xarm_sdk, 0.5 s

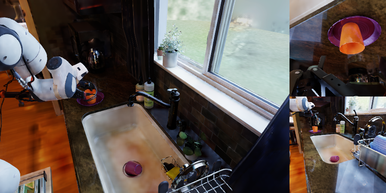R 354 566 173, 33 56 -76, -86 51 0, 89. Camera 286 -447 726, 35 77 -54, 91 -41 0
arm.set_servo_cartesian([353.9, 565.9, 173.3, 179.7, 40.8, -120.9])
arm.set_gripper_position(850)

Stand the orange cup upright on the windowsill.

arm.set_servo_cartesian([359.1, 610.2, 136.8, 179.5, 43.7, -119.9])
